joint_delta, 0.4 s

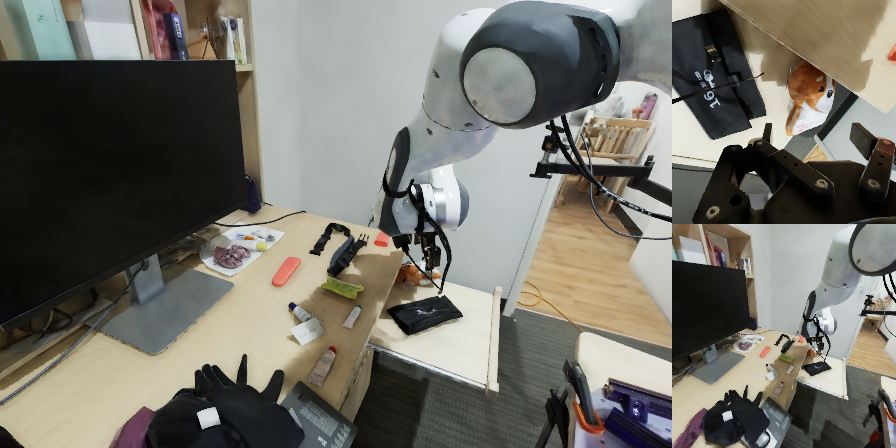R joints 3 54 -35 -112 40 166 82, 496 -412 50, 4 -35 -93, 68 -68 29, 88. Camera 267 386 550, 48 -74 -46, -82 -57 5

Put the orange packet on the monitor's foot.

R501508495512507497508500
